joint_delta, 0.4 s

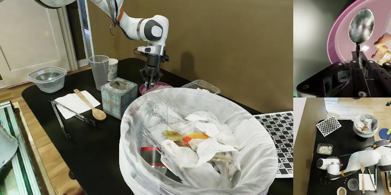R joints 23 66 -20 -65 13 108 156, 660 94 36, -30 -16 -94, 47 -88 0, 5. Camera 126 -487 498, 55 62 -56, 76 -64 5

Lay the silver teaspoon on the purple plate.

R514516472509529509476495
